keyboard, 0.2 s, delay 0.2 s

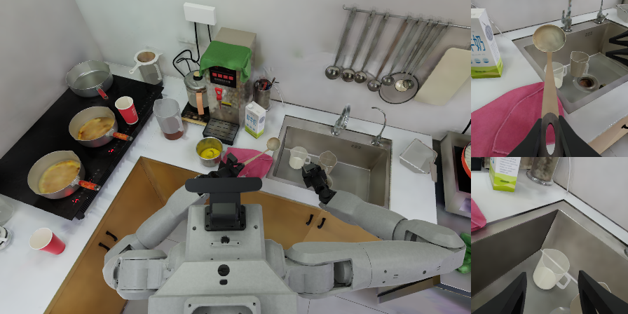R 331 1168 718, -23 26 94, 88 -35 31, 44. L 14 1082 669, 70 34 62, 66 -1 -75, 14. Camera 1492, -1 83 55, 100 1 0

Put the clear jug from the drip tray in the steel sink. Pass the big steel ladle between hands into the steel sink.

R> a22 r7 s8 i5 q4 l5 L> x14
